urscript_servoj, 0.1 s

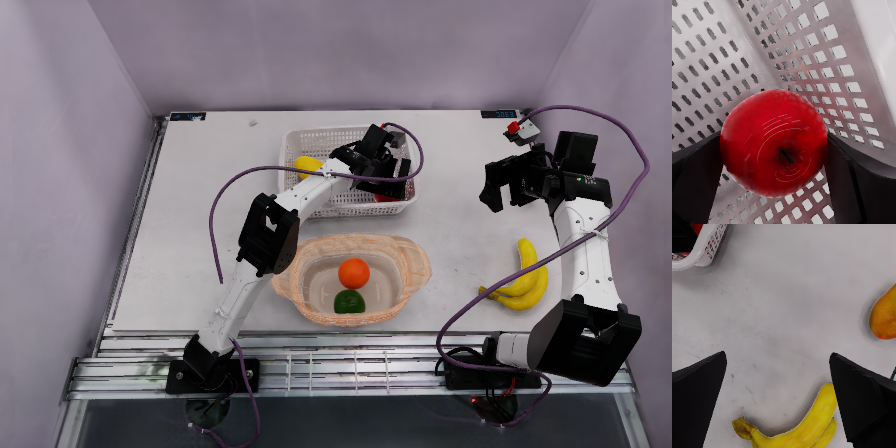R joints -16 75 70 -43 -30 -27, 340 -326 218, 69 32 -65, 41 -91 -1, 84. L joints -39 145 129 -37 8 -18, 450 -110 53, 38 -50 -78, -48 -83 29, 77. Camera -172 19 959, 50 1 -86, -1 -100 -2
servoj([-0.2721, 1.3136, 1.2253, -0.7486, -0.5177, -0.4792]) # right
rq_move(1) # right
servoj([-0.6881, 2.5237, 2.2575, -0.6384, 0.1374, -0.3072]) # left
rq_move(23) # left

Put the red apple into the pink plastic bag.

rq_move(0) # right
servoj([-0.6896, 2.5508, 2.2659, -0.6496, 0.1240, -0.3097]) # left
rq_move(147) # left
